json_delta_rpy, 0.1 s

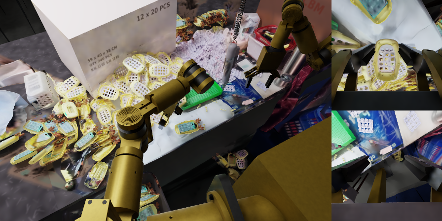R 399 -360 130, -1 0 -100, -45 -89 0, 85. L 468 109 55, 15 17 -97, -63 78 4, 58. Camera -33 356 927, 52 -26 -81, -46 -89 0

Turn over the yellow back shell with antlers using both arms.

{"right": {"position": {"x": -3.9, "y": 25.8, "z": -1.8}, "rotation": {"roll": 0.0, "pitch": -0.1, "yaw": -6.0}}, "left": {"position": {"x": -3.1, "y": 1.7, "z": 0.4}, "rotation": {"roll": -3.1, "pitch": -0.9, "yaw": 9.8}, "grip": 0.57}}
